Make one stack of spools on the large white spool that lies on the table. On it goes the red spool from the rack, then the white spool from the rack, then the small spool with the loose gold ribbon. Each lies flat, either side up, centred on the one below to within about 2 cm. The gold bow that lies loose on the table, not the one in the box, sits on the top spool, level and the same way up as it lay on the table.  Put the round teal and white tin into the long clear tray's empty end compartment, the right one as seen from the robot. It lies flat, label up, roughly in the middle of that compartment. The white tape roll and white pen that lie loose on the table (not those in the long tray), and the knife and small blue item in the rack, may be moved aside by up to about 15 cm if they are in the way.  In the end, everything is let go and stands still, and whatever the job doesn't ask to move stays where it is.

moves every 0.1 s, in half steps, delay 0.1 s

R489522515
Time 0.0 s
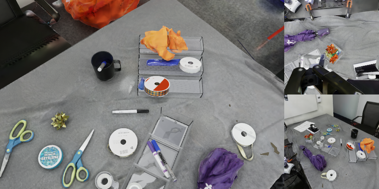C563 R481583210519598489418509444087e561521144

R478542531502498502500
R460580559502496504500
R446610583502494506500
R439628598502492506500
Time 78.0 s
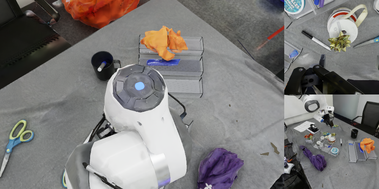C563 R484649302485597519421500439087e538530196

done
